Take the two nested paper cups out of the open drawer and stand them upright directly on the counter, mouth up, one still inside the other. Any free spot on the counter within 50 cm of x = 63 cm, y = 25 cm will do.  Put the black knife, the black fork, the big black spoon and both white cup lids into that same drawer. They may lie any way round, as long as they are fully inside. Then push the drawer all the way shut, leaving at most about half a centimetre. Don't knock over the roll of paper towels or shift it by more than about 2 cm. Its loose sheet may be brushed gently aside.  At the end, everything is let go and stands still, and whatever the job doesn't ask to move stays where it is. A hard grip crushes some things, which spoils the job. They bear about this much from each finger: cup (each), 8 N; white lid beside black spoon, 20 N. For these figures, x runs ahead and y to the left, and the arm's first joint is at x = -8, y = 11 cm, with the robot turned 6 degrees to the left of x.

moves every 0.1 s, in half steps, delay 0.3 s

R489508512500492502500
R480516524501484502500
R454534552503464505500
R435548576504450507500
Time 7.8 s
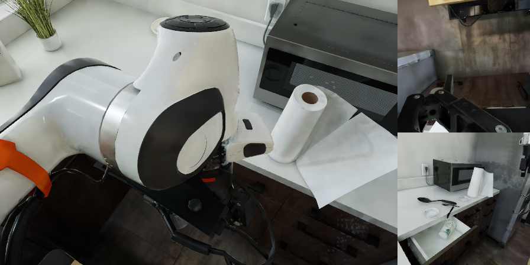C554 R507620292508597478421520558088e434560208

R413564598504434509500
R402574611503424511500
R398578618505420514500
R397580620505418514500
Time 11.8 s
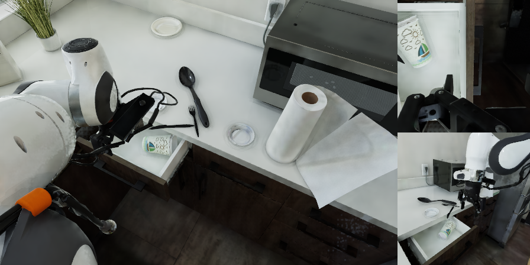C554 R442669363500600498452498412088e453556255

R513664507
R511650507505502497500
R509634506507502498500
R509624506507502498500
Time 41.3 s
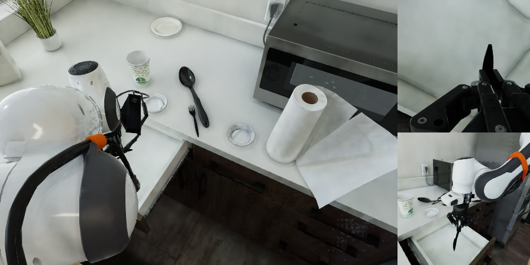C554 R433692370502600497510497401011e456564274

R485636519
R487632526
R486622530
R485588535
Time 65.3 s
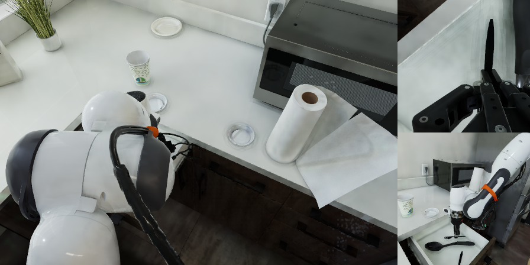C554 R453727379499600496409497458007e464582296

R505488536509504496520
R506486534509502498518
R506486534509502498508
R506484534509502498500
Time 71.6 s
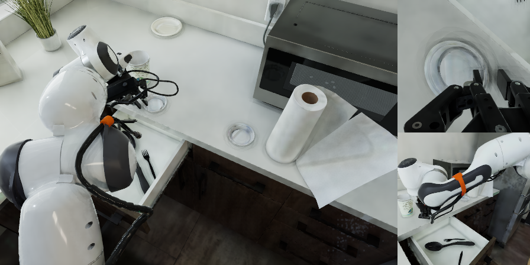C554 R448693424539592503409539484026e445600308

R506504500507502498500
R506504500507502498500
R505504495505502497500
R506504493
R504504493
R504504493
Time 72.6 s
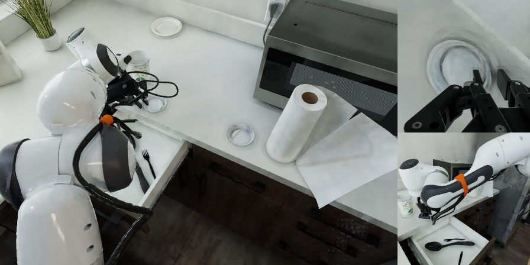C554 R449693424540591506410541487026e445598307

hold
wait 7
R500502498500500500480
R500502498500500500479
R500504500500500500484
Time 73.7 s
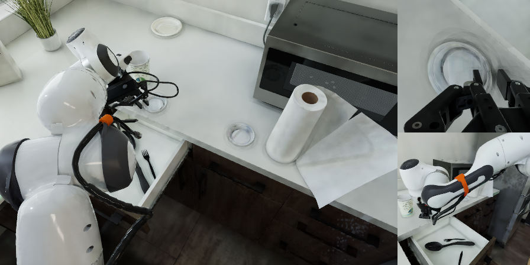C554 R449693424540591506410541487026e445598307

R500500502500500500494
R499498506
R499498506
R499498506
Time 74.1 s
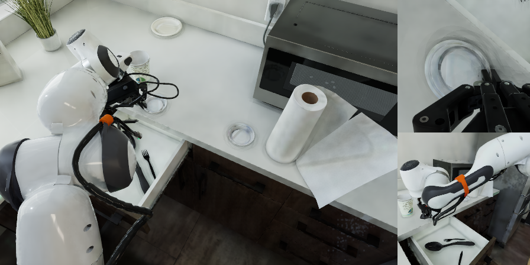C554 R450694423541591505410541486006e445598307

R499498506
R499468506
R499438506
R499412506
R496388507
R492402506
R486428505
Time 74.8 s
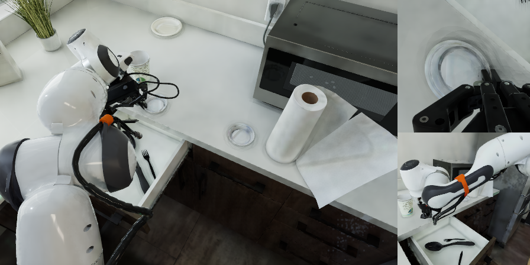C554 R450693423541591505410541487006e445597306

R484454504499496504500
R484470504499496504500
R484474504499496504500
R484474506499496504500
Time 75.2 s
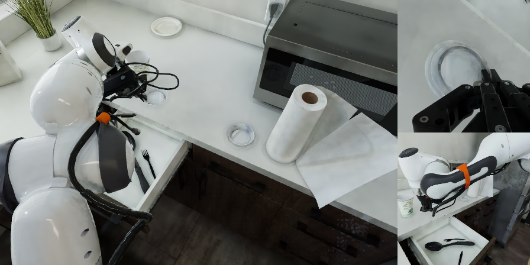C554 R451683423542591505410542488006e446594305

R486476505
R491480504
R495488503
R498496500
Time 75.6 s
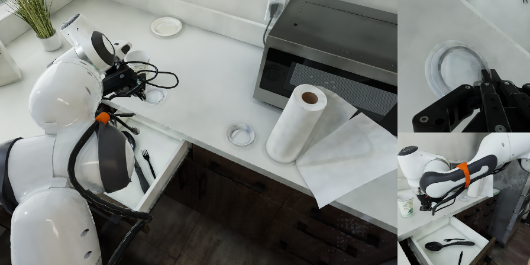C554 R450681423541591505410542487006e445594305

hold
hold
hold
R490478498
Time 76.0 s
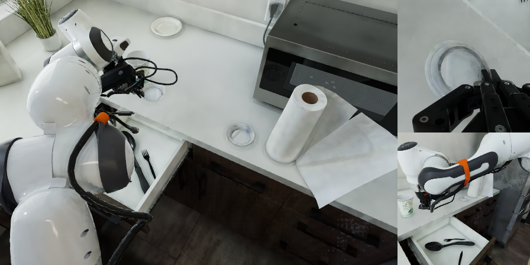C554 R449679424540591506410541486006e445594304

R480454497
R474436487
R474426479
R491444452502518500500
R512466429500536500500
R537494388500558500500
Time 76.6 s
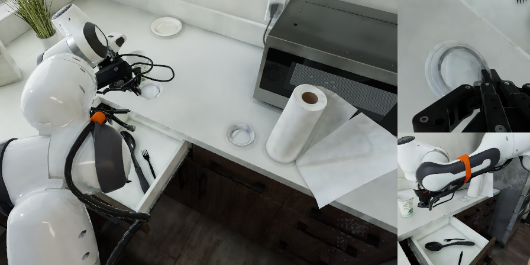C554 R447674423541591505410541486006e444592303

R554514359502570499500
R562522353502572499500
R562520353502568499500
R549526380502552499500
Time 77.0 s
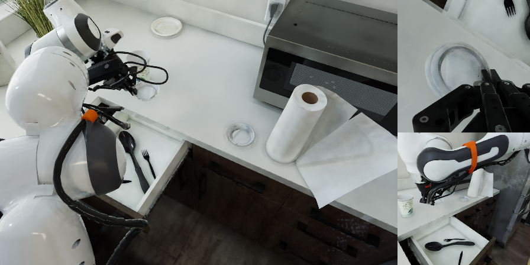C554 R447668414540592498408540501006e445586299

R536532408502538499500
R521552441505524497500
R512570468507514498500
R508584485508508500500
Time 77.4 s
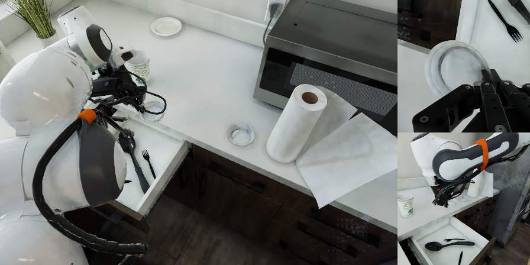C554 R454671397538591485413541528006e447578293

R508588494508506500500
R508590500507506498500
R509592504507506498500
R508594508507504498500
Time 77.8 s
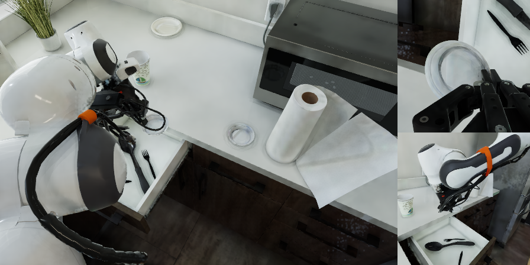C554 R455680391537591482415541532006e448577291

R510594511507504498500
R512594511507502496500
R514592512507502496500
R512592511509502496500
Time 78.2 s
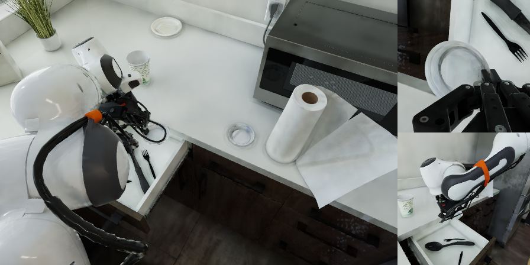C554 R455692389536591481415541533006e448580294

R512592511509502496500
R512592509507502496500
R512592509507502496500
R512592511507502496500
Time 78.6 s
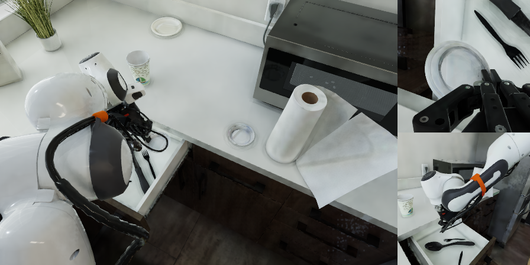C554 R455704390536591481415540533006e448585298

R511592513509502496500
R511578515509502496500
R510566517507502496500
R510548517507502496500
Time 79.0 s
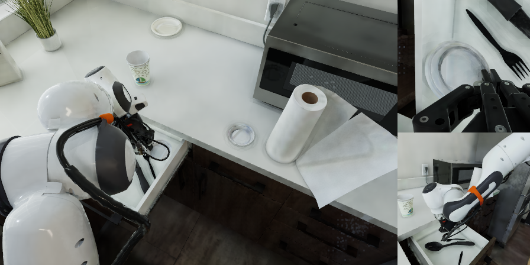C554 R455717389536591481415541533006e447590302

R507536520509502496500
R507524522509502496520
R507518520509502496520
R509514521507502496517
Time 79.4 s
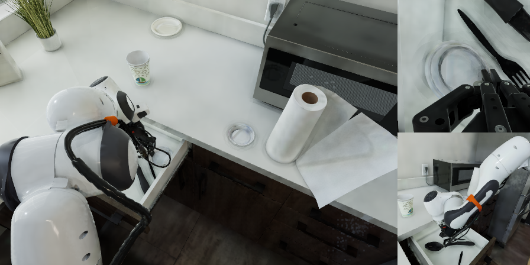C554 R455725388536591481415541533006e447594305

R510514519507502496507
R510514519507502496500
R508514517507502496500
R507514514507502498500
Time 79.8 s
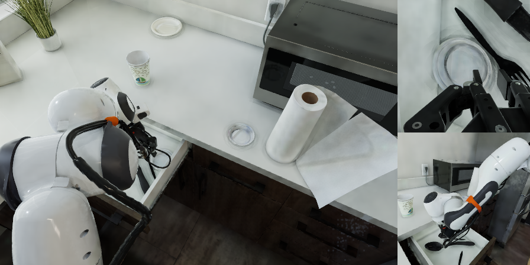C554 R455726389536591481415541534027e447595305

R504510509
R502504507
hold
hold
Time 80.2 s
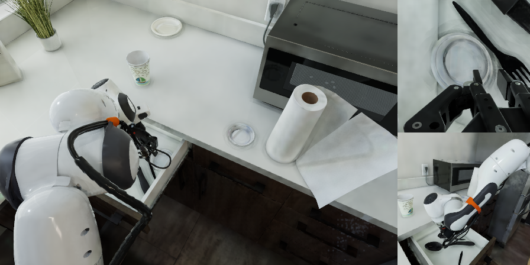C554 R456728390537591483416541535027e447596306

hold
hold
hold
hold
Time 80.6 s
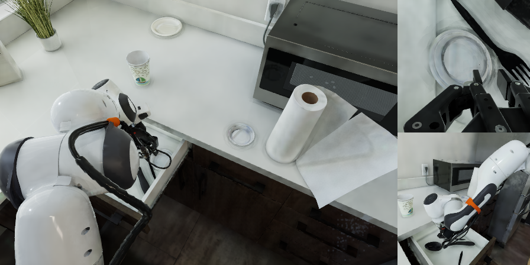C554 R457728391538591484416541536027e447596306

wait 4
R499470496
R499442496
R499400496503506503500
R501368490507512506500
R501338480513526514500
R500322469520538519500
R520336455521544524500
R539356446523546524500
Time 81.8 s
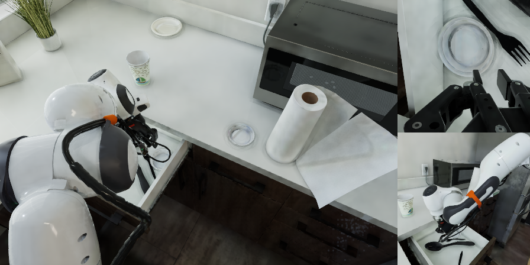C554 R457716395536592488417538540027e448590302

R581394434525548525500
R610422431530550528500
R638450426532550529500
R655462424532550527500
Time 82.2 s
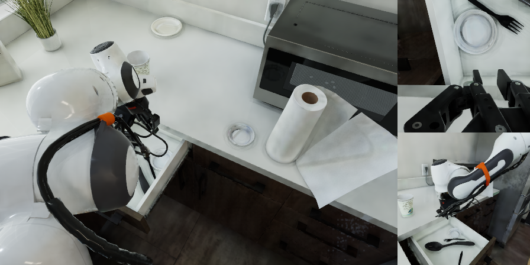C554 R462692395525597494424524561027e453576291

R657468424532550527500
R653468427533546525500
R652468431533544525500
R651466435533544525500
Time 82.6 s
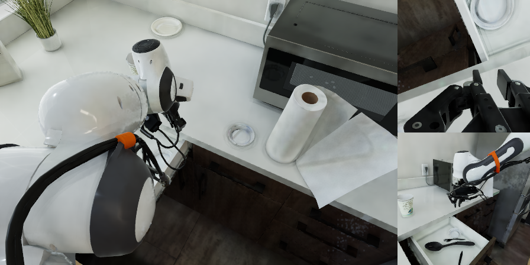C554 R485684389513599505442503582027e461567279

R652466439535544525500
R653466442535542523500
R641468447532540520500
R630472452529536518500
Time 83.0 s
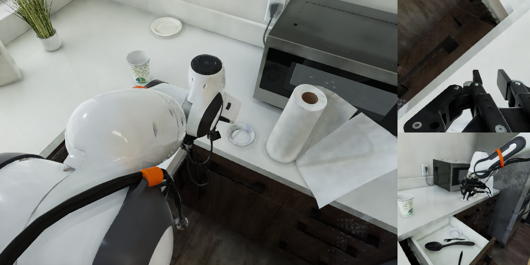C554 R512679381504598520467482593027e468563270

R591478467523526514500
R561482480518518511500
R526486494511508507500
R505488503507502504500
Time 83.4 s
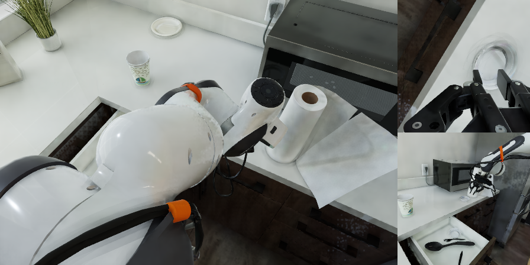C554 R537675373500594535491465593027e473562266

R494492507
R492492506
R492494506
R492494506
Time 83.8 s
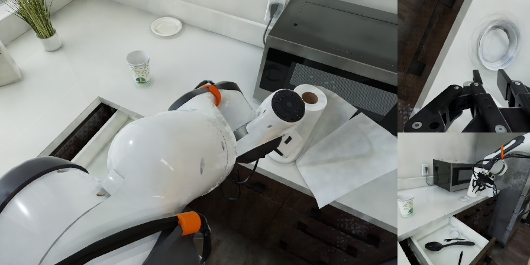C554 R543674370500592539499461592027e475562265

R493494504
R495494503
R496496501
hold
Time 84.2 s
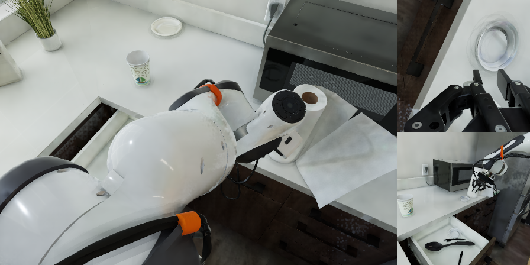C554 R543674371499592540498460592027e474562265

hold
hold
hold
R491520502
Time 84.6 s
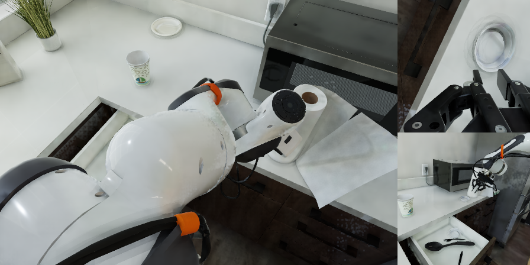C554 R542673372499591541498459591027e474562265

R482538506
R475564510
R474584514
R482592520
R492590525
R502576523
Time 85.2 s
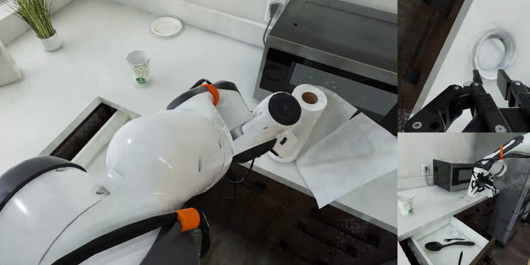C554 R539677372497591541498459591027e475563266

R509562523
R511542523
R513530522
R514522520
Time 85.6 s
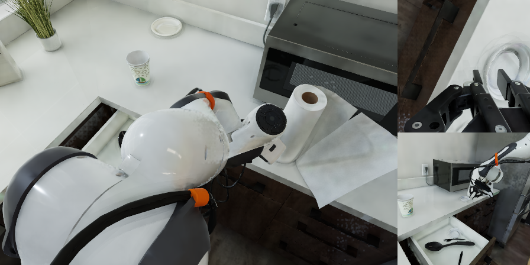C554 R536688374497591540498460591027e477566272

R512518518
R513514516
R511514515
R511514513501500496473
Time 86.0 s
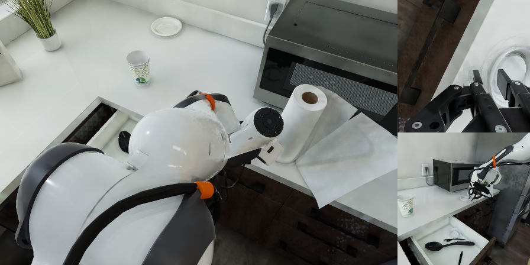C554 R536692376497592540498460591027e478568274

R511514513501500496473
R512514511501502496477
R512512511500502498488
R508514508
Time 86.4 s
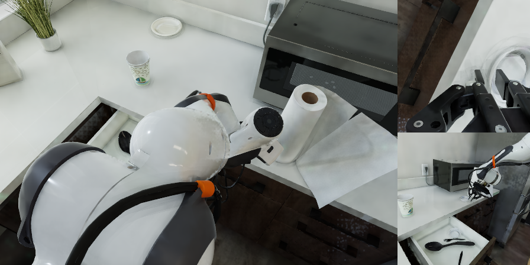C554 R536692376498591540497460591017e478568274

R505516503
R504516501
R500514498
R499496487
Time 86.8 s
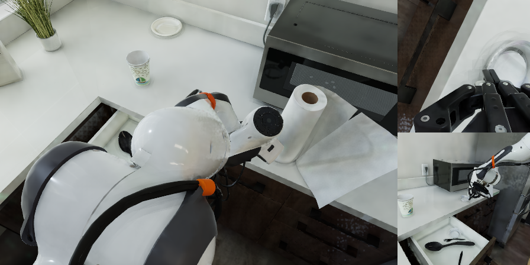C554 R537692377499591541497459591003e478568275

R499478479
R500452467
R499428456
R496414450
R487410447
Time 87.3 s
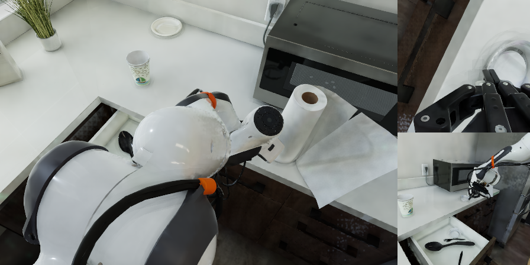C554 R538692378499591542498458591003e479569275

R479430451
R476452457495502505496
R477470461495502505496
R480480466495502505496
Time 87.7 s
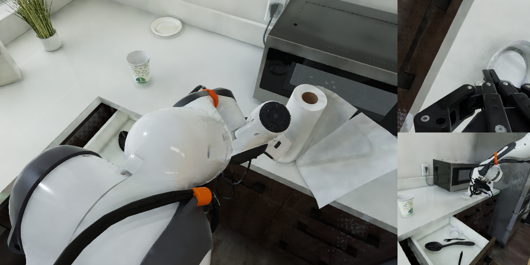C554 R540684376500591542496458590003e477566272

R481482468495502505496
R483480471495502503496
R486478476
R488480482
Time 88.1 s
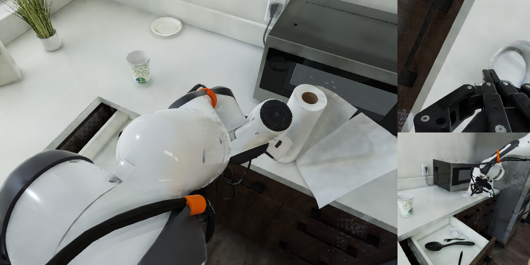C554 R539681374500591542496458591003e476564269

R492486492
R495496497
hold
R503506505
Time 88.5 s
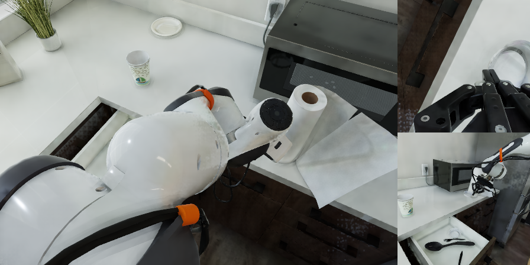C554 R538679371499591541498459591003e474562266

R505506505
R507504506
R507504506
R505504505
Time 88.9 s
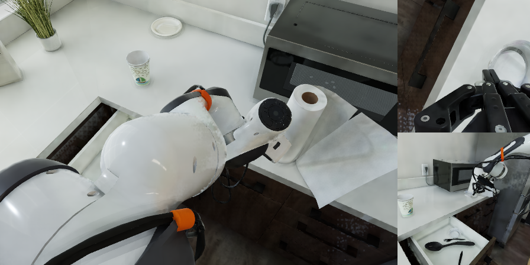C554 R537678370499591540498460591003e473562265

R504504507
R504504507
R504502507
R506502508
R506500508
R505498505
R503498503
R501498502
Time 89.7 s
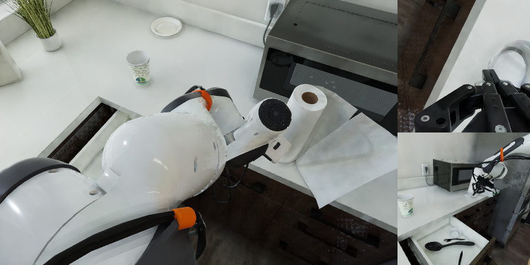C554 R537679370499592540498460592003e473562265

R502500500
hold
R481502501500494500496
R460504502500488500496
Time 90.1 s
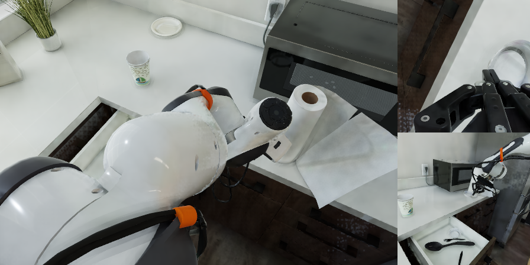C554 R537679371499591540498460591003e473562266

R414506505500474500496
R371510504500462500496
R333512499501452502496
R312508494501448502496
R305502488501446502496
R304500485502444500496
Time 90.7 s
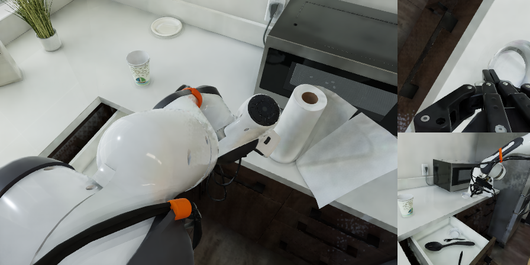C554 R527681374495592539487460591003e472562266

R304498483502444500496
R307500482501444502496
R309502480501444502496
R311502481501444502496
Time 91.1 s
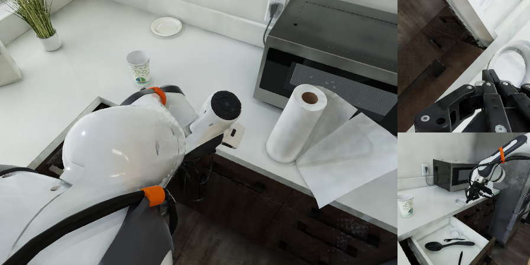C554 R498683377485592536463460584003e467561266

R313504481501442502496
R315504482499442504496
R316506484499442504496
R320510487499442504496
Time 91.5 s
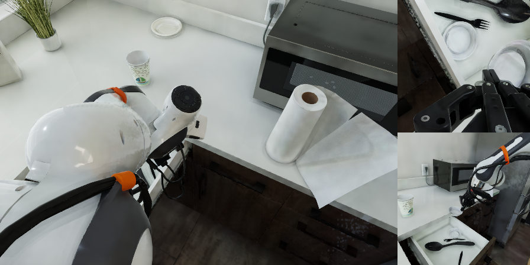C554 R469685379475592531441460571003e462560265

R339528492500444502496
R358548499500446502496
R399584501498462501496
R433616504498476501496
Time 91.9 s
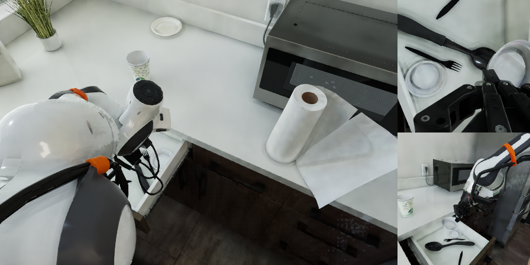C554 R441686378467591524425460552003e457560267

R467642506500486502496
R486658507501492502496
R494652509501494502496
R493638511
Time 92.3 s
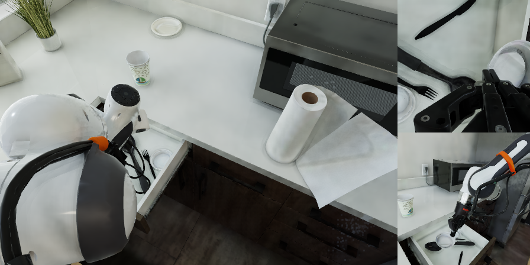C554 R425697377464592516417460538003e456565276

R493600513
R492568515503498505496
R493536513505498505496
R495518511505500505496
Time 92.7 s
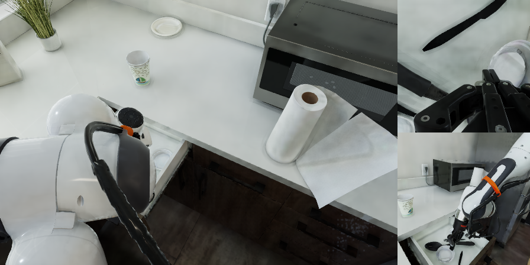C554 R424720377465592514415462537003e459576290

R494504507505500505523
R495498505503498505523
R495496503503498503521
R495494503503498503511
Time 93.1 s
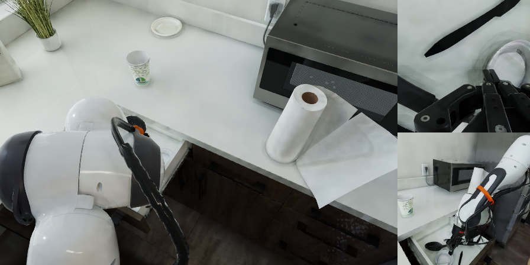C554 R424728378464592515416461537005e460582296

R496494501
R496496499
R498496500
hold
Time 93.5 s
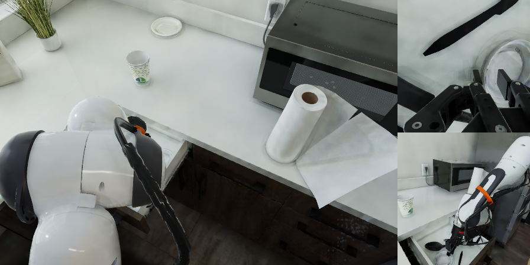C554 R424728378464592515416461537027e461582296

hold
hold
hold
hold
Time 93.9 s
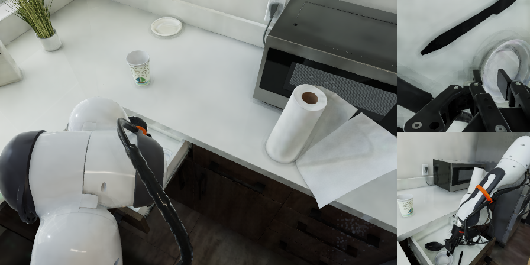C554 R423728379462591516416459536027e461582296

R499472496
R501444496
R501404496499500496500
R502368492496502493500
R499344479491504487500
